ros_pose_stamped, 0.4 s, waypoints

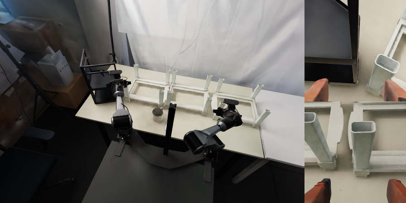R 191 -325 222, 75 2 -66, -1 -100 -3, 57. L 223 410 263, 66 35 -67, 45 -89 -3, 53. Camera -542 -38 1048, 64 17 -75, 25 -97 0
right_pose: {position: {x: 0.1911, y: -0.3249, z: 0.2221}, orientation: {x: -0.911, y: 0.010, z: -0.412, w: 0.014}}
right_gripper: {position: 0.0574}
left_pose: {position: {x: 0.2233, y: 0.4095, z: 0.2626}, orientation: {x: -0.889, y: -0.207, z: -0.394, w: 0.108}}
left_gripper: {position: 0.0529}

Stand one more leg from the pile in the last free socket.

right_pose: {position: {x: 0.1912, y: -0.3222, z: 0.2245}, orientation: {x: -0.910, y: 0.008, z: -0.413, w: 0.020}}
right_gripper: {position: 0.0581}
left_pose: {position: {x: 0.2233, y: 0.4097, z: 0.2627}, orientation: {x: -0.889, y: -0.207, z: -0.394, w: 0.109}}
left_gripper: {position: 0.0535}
